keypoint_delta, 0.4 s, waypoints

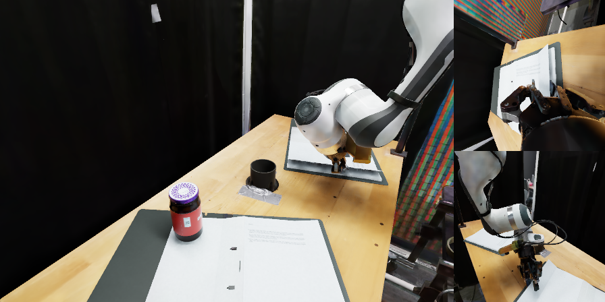R 390 428 675, 59 68 44, -24 67 -71, 41. Camera 474, 0 50 87, 100 1 0

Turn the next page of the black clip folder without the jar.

R500500500489527471509473528
